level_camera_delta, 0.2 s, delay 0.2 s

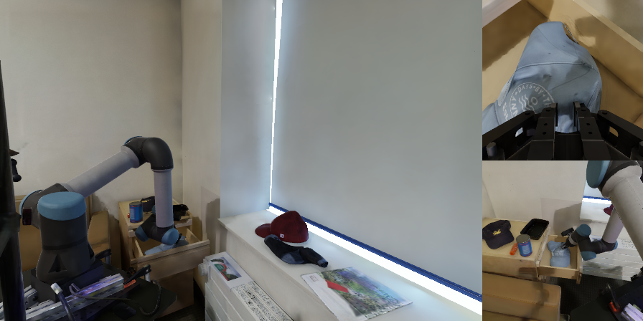R -376 643 1311, 10 86 50, 98 0 -20, 16. Camera 554, 0 12 99, 100 -2 0

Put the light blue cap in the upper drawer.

R464521553500500500484
